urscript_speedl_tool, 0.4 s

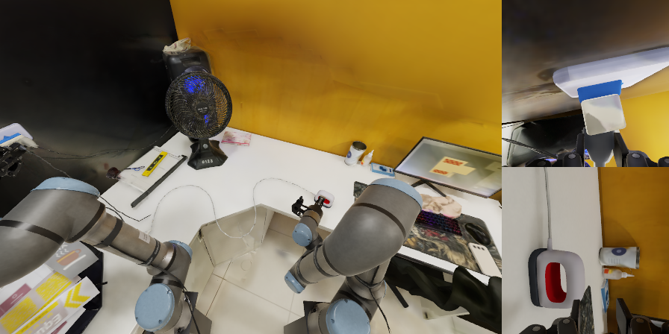R 382 820 546, 55 34 77, 20 -94 27, 37. L -869 493 542, 13 -6 99, 17 -98 -8, 29. Camera 965, 2 73 69, 100 -2 0

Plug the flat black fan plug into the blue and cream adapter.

speedl(in_tool([0.000, 0.000, 0.000, 0.00, 0.00, 0.00]), a=5) # right
rq_move(149) # right
speedl(in_tool([-0.005, 0.001, -0.001, -0.03, 0.01, 0.04]), a=5) # left
rq_move(254) # left
